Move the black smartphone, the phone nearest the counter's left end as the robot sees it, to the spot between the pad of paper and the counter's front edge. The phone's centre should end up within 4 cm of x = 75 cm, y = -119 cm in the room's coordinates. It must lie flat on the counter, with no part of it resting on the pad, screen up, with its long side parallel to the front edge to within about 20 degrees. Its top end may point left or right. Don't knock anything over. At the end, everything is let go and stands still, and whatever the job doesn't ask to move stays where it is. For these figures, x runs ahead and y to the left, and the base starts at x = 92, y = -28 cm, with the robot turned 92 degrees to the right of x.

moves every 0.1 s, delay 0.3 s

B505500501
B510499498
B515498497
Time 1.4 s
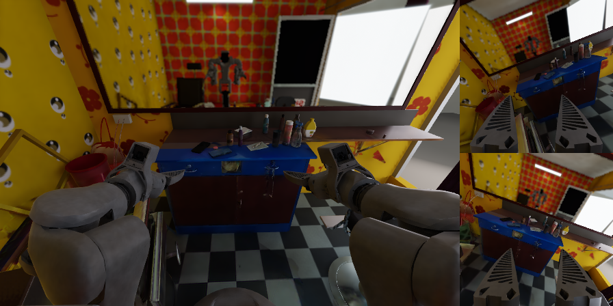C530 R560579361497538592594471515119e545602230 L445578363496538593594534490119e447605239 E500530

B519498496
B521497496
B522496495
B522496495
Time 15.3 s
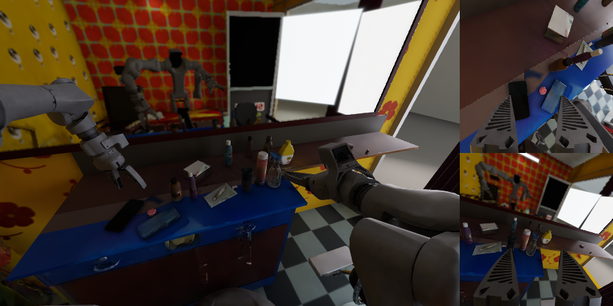C530 R560578361497538592594471515119e545602230 L397621381523597507595479475119e401508305 E500530

L479523485503496508500
L485517490502498506500
L491510496502499504500
L497504500
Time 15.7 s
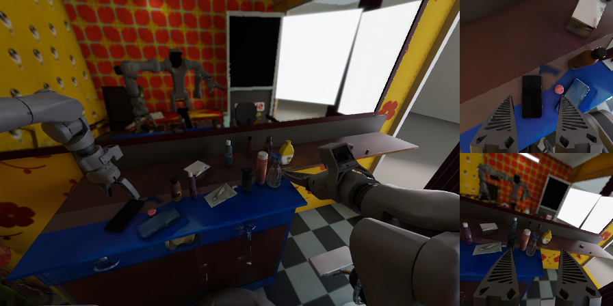C530 R560578361497538592594471515119e545602230 L387631377507599515598496483119e390511294 E500530

Le501495501
L501500502e502495502
L501493508
L501496506
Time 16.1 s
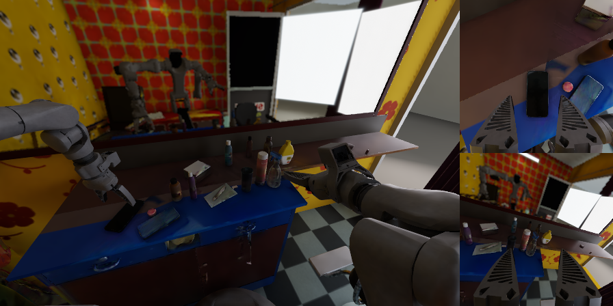C530 R560578361497538592594471515119e545602230 L383635374502599516599501484119e388513291 E500530

L501498503
hold
hold
hold
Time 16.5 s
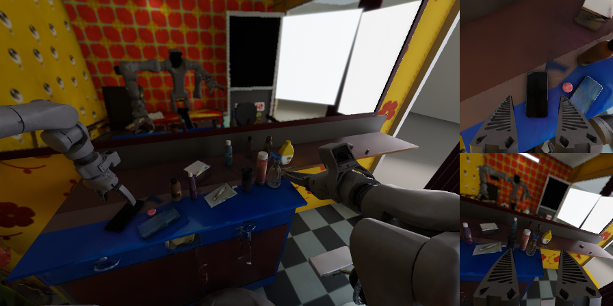C530 R560578361497538592594471515119e545602230 L384634375502598517599501484119e388512291 E500530

hold
L500504500500500500495
L500509500500500500495
L502518499499501500491
L503525499499502499494
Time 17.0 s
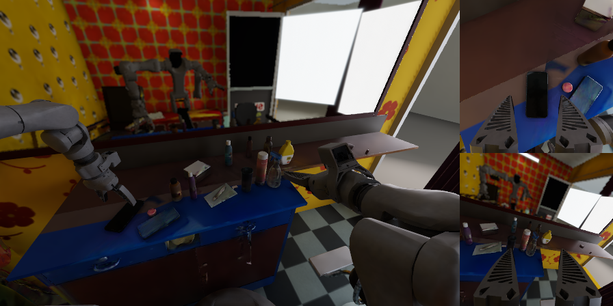C530 R560578361497538592594471515119e545602230 L384634375502598517599501484118e388513291 E500530

L503527499500502500491
L501525498500502500494
L501522497
L499519498
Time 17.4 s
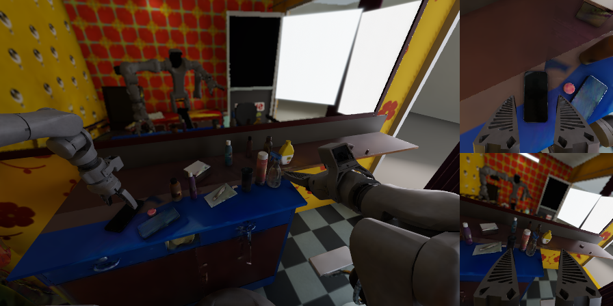C530 R560578361497538592594471515119e545602230 L385640376503598517599500483108e389514293 E500530

L499515499e505502507
L500513499e505501507
L502503506
L501502503
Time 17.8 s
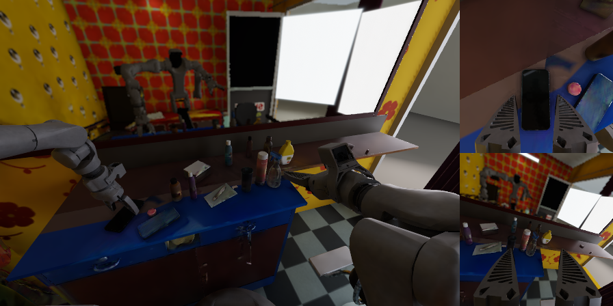C530 R560578361497538592594471515119e545602230 L385649375503599517598500482101e389518294 E500530

L501502499
L501502499
hold
hold
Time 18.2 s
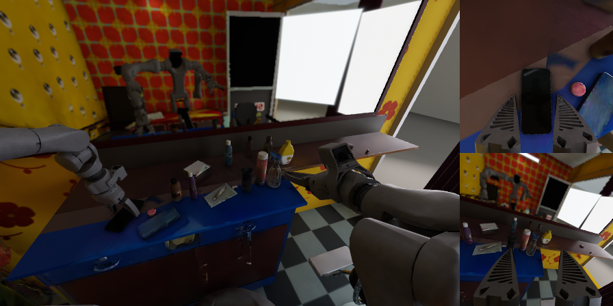C530 R560578361497538592594471515119e545602230 L385651376503598517598500482101e390518296 E500530

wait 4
L500500500500500500460
L500500500500500500460
L500500500500500500460
L500500500500500500460
L500500500500500500460
